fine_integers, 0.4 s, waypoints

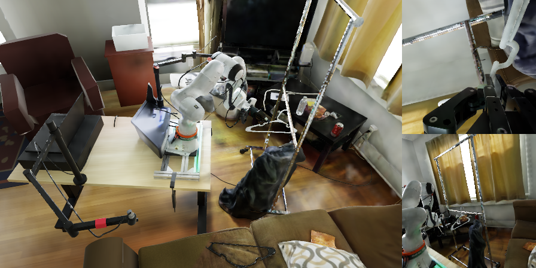R 537 196 410, 68 -74 1, 21 19 -96, 6. Camera 138 -1131 1560, -4 72 -70, 100 5 0
53669,19561,40993,-4137,17809,-16008,583

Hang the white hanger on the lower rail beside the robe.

55314,20682,36606,-3500,15872,-16077,0
